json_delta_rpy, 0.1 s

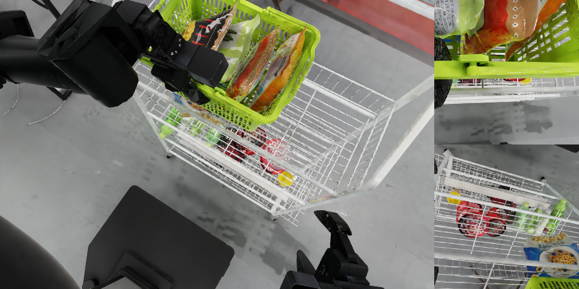R 290 -330 99, 41 42 -81, 83 19 52, 97. L 428 6 158, 21 -33 -92, -97 1 -23, 7. Camera 191 -163 749, 24 15 -96, 52 -85 0

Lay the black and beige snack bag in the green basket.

{"left": {"position": {"x": 0.2, "y": 0.2, "z": -0.8}, "grip": 0.00}}
